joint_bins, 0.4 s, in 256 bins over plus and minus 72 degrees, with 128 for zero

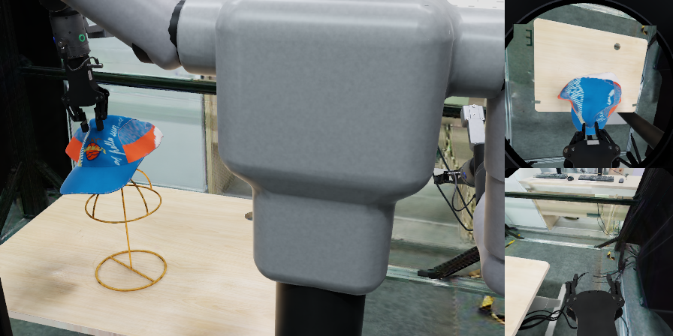R joints 7 8 -2 -85 2 36 9, 575 -215 180, 81 12 -57, 15 -99 0, 70. L joints -13 125 41 -103 -110 61 -17, 242 505 364, 1 -12 -99, 11 -99 12, 22. Camera -709 -101 781, 87 25 -43, 28 -96 0

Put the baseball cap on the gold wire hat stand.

128 128 128 128 128 128 128 255 124 126 128 125 127 130 133 42
